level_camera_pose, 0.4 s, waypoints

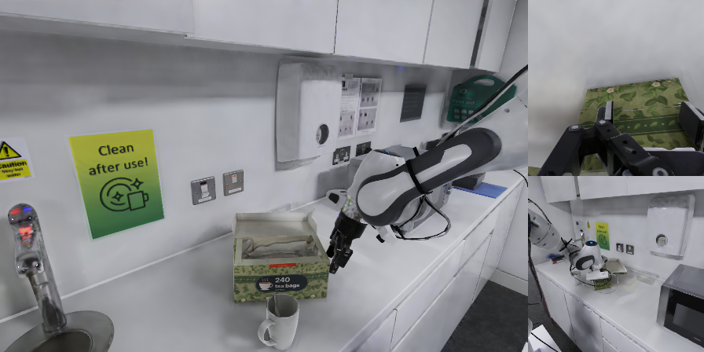R 187 473 654, -30 95 9, -13 5 -99, 68. Camera 552, 0 31 95, 100 0 0
R547618414470595509487505401068

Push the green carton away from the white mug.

R547618413469595511486507401068
